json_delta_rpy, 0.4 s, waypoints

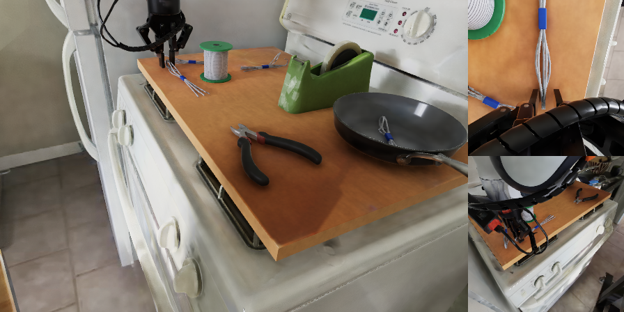R 561 336 82, -2 -1 -100, -99 15 2, 23. Camera 175 -368 336, 55 62 -56, 77 -64 5

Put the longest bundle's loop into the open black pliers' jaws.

{"arm": {"position": {"x": 2.6, "y": 2.1, "z": -1.6}, "rotation": {"roll": 0.5, "pitch": -0.8, "yaw": 0.0}, "grip": 0.00}}
